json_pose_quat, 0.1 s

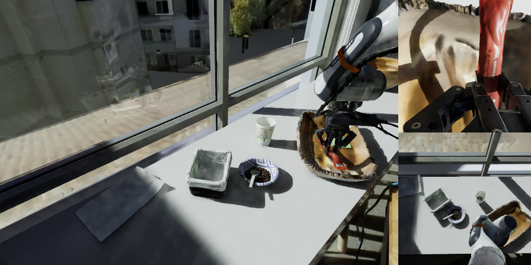R 319 -254 83, -8 17 -98, 91 41 0, 21. Camera 318 566 648, 50 -66 -55, -82 -57 -5
{"arm": {"position": [0.319, -0.254, 0.083], "rotation": [0.081, -0.541, -0.835, -0.052], "gripper": 0.021}}

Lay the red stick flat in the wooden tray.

{"arm": {"position": [0.315, -0.246, 0.086], "rotation": [0.084, -0.545, -0.833, -0.051], "gripper": 0.000}}
